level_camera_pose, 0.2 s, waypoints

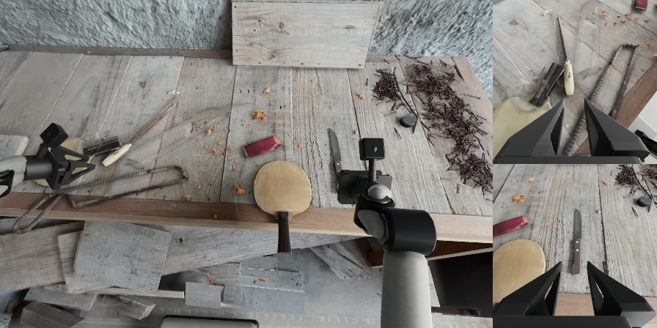R 238 541 263, 1 70 71, 100 1 -2, 41. L -432 559 316, 49 72 49, 70 1 -72, 32. Base. Camera 624, -2 88 48, 100 2 0
R560635316501570571600501498041 L392640329549572549570501428032 B500500500

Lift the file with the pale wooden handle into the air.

R559635316501570571600501498042 L391640330547572551573501432033
